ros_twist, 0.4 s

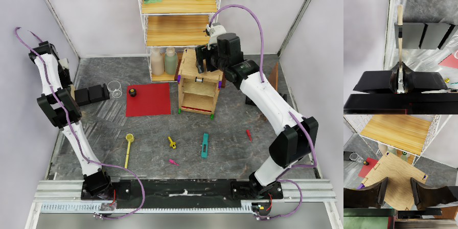R 440 -102 289, 82 35 -45, 39 -92 0, 69. L 409 509 114, 10 10 -99, 29 -96 -6, 6. Camera -189 12 955, 50 2 -87, 0 -100 -3

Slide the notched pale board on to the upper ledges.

right_twist: {linear: {x: 0.000, y: 0.000, z: 0.000}, angular: {x: -0.01, y: 0.01, z: 0.00}}
right_gripper: {position: 0.070}
left_twist: {linear: {x: -0.044, y: -0.017, z: 0.058}, angular: {x: 0.00, y: 0.00, z: 0.00}}
left_gripper: {position: 0.000}
